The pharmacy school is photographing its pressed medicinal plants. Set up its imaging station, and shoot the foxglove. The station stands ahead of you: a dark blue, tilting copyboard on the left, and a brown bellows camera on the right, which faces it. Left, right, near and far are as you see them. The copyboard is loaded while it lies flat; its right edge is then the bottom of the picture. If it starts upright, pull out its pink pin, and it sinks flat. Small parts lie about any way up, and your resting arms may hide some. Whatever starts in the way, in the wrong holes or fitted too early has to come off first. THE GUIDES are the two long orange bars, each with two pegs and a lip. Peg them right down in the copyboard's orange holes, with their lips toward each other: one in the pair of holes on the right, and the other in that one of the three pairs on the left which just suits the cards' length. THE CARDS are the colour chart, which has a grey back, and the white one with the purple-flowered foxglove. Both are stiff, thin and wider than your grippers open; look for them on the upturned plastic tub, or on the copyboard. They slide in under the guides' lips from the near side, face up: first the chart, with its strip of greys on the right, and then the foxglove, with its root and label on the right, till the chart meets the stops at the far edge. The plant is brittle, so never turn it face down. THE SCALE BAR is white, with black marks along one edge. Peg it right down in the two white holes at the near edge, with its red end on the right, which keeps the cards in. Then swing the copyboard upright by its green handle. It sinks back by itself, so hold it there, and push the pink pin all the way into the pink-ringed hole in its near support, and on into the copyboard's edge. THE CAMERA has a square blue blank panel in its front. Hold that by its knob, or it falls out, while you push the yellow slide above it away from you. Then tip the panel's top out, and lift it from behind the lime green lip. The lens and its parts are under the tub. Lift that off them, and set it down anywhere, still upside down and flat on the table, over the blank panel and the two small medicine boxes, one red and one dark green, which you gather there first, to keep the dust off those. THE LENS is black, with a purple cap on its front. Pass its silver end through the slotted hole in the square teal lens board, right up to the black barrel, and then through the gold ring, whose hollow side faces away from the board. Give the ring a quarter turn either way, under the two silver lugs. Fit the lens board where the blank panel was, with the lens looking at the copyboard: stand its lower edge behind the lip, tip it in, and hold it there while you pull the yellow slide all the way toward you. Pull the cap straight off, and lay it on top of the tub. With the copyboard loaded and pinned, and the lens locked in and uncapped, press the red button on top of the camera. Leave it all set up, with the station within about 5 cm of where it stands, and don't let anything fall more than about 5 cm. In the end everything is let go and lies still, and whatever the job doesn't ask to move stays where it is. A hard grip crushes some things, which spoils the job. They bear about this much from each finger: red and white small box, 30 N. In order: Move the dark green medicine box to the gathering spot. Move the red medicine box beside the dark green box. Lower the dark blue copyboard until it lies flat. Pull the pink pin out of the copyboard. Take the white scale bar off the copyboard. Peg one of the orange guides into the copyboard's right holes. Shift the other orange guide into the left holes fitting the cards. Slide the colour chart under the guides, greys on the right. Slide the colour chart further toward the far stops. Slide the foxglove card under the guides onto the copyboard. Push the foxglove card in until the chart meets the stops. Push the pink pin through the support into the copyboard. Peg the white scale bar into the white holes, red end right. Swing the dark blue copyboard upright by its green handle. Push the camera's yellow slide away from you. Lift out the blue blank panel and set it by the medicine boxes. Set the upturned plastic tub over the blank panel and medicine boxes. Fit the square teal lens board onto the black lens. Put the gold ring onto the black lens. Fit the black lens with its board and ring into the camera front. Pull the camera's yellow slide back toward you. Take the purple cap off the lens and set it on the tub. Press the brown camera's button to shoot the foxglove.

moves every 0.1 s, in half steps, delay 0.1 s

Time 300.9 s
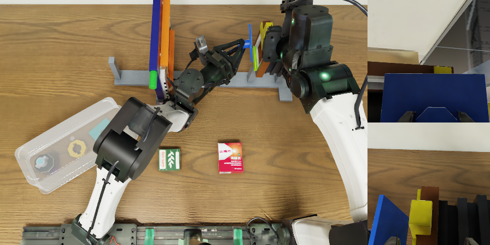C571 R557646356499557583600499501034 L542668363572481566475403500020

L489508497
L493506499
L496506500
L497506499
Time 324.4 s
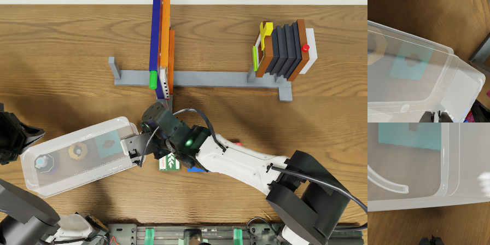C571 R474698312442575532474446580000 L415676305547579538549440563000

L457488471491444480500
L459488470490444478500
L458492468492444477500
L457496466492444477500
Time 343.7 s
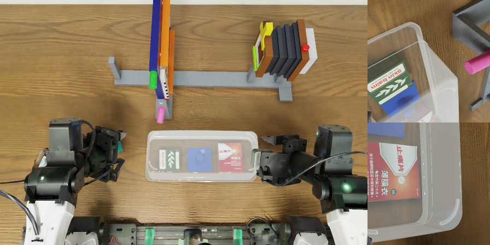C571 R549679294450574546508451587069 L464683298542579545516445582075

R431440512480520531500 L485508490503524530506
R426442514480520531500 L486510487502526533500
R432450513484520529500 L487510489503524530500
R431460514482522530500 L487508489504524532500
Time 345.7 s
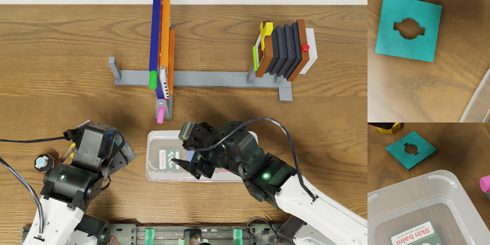C571 R499680298422553534540501592073 L454690296496590544587482545088

R498496505 L473554501496522539500
R497496504 L477548499494514528500
R497496504 L481542499496510518500
R499494503 L485540497495506512500
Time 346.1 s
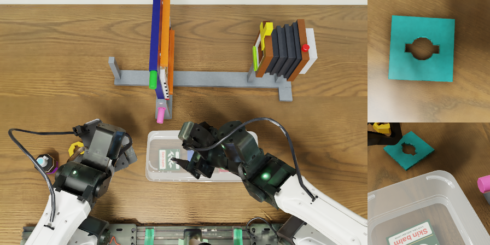C571 R499680298423554535541500591073 L452695299487588546593494537088

R498494501 L486540494494504510500
R498494501 L486538494493502508500
R498494501 L486538494493500508500
R498494501 L486536494495500507500
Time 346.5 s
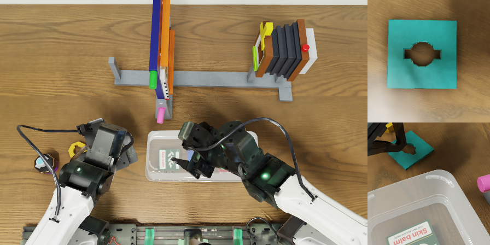C571 R499680298423554535541500591073 L451699300486588546594497534088

R498494501 L485534492494500506500
R498494501 L484530488494500506500
R498494501 L488526486494500506500
R498494501 L492524486494500506500
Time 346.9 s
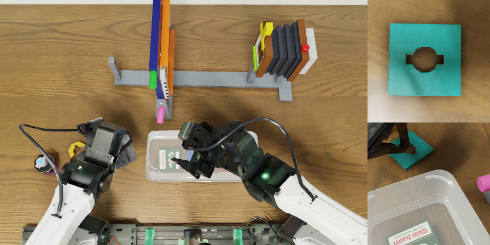C571 R499680298423554535541500591073 L450701301485588546594498534088

R498494501 L493522488494500506500
R499494503 L493520488496500505500
R498494501 L492520489496500505500
R498494501 L493516490
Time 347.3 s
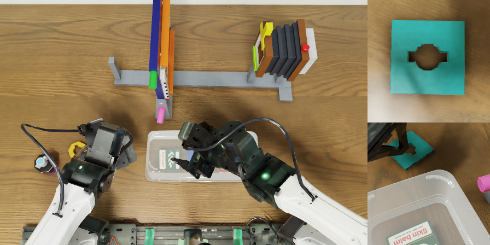C571 R499680298423554535541500591073 L450702300484588545594499535088

R499494503 L496508493
R499496503 L498504496
hold
hold
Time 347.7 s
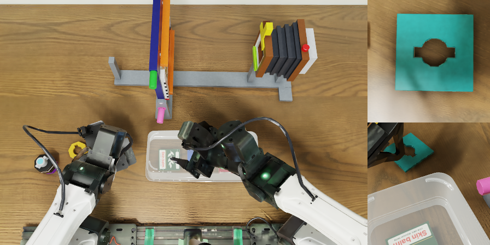C571 R499679299423553535541499591073 L449703299483588544594501535088

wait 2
L496522514
L493540522
L490552519
L493540504491504500500
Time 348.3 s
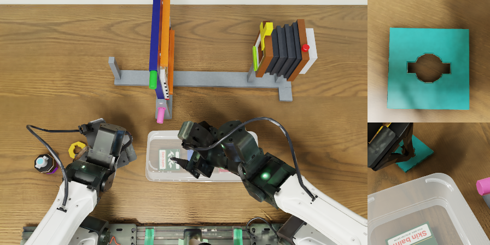C571 R499679299423553535541499591073 L449707303483587547594500535088

L497530506495504498500
L501526511497504495500
L501530506495504496500
L504528503494504497500
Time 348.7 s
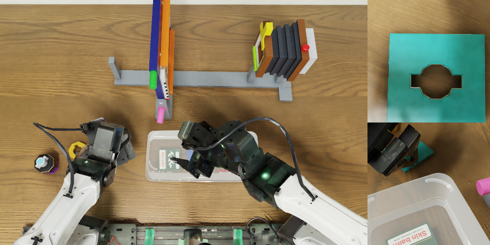C571 R499679299423553535541499591073 L447712305482587546594502535088

L505522502495504496500
L504520503495502496500
L504520503497502495500
L502520504497502495500
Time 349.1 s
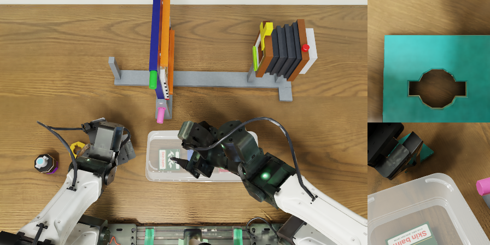C571 R499679299423553535541499591073 L447715306482587545594502534088

L504520503494502494500
L504516500494502494500
L506510499497502495500
L507504501499502494500
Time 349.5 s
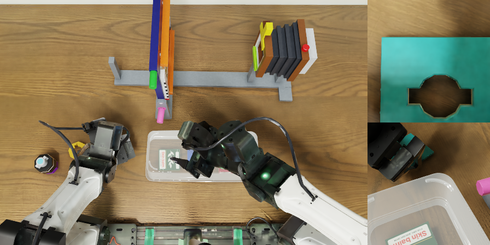C571 R499679299423553535541499591073 L446717307482588545594503534088

L508504498497502495500
L506504499497502495500
L506504499497502495500
L506502499
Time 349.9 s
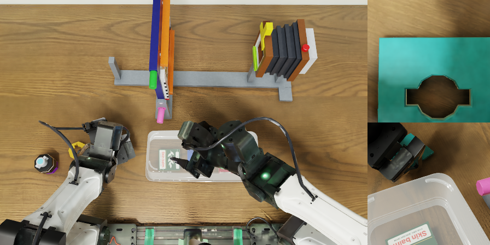C571 R499679299423553535541499591073 L446717307482588545594502533088

L504500500
hold
hold
hold
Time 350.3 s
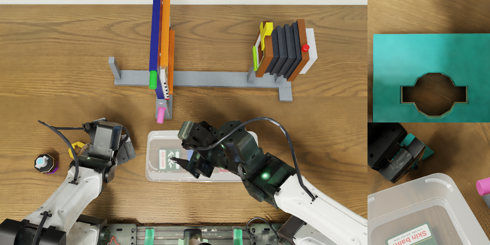C571 R499679299423553535541499591073 L447718306484588544594500533088

L500498500500500500470
L501498502500500500470
L499498503500500500485
L499498503500498500490
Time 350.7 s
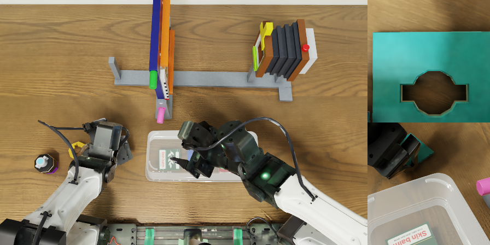C571 R499679299423553535541499591073 L447718306484589544595500533069

L499498503500500500490
L499498503500500500490
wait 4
L503486514506500499490
L507472526512500498490
R471500497 L505444527512498498490
R444498498 L503420523512498498490
